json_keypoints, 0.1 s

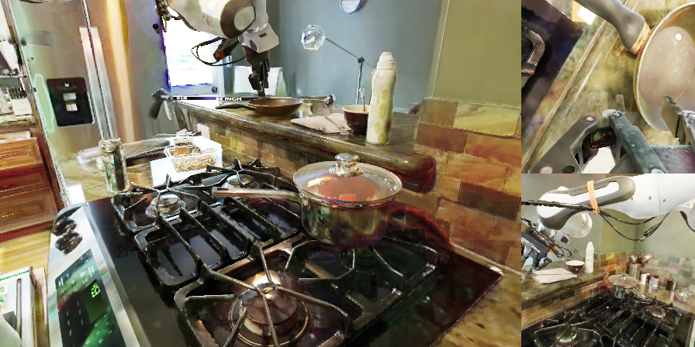R 768 317 269, 40 31 -86, 70 51 51, 40. Camera 179 -530 377, 52 77 -36, 83 -56 -2
{"arm": {"points": [720.6, 279.3, 372.5, 747.4, 301.6, 253.8, 789.1, 332.2, 284.1]}}

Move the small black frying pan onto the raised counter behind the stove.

{"arm": {"points": [722.5, 279.9, 373.0, 749.3, 302.2, 254.3, 791.2, 332.9, 284.8]}}
